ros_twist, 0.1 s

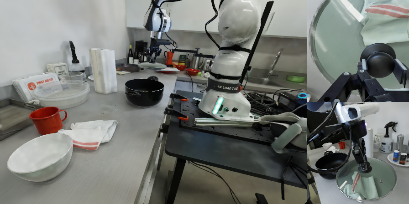R 422 -472 207, 12 -12 -99, 70 71 -1, 46. Camera 176 567 355, 18 -88 -45, -97 -23 7

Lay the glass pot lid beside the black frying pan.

twist: {linear: {x: 0.024, y: -0.140, z: -0.037}, angular: {x: 0.03, y: -0.01, z: -0.10}}
gripper: {position: 0.006}
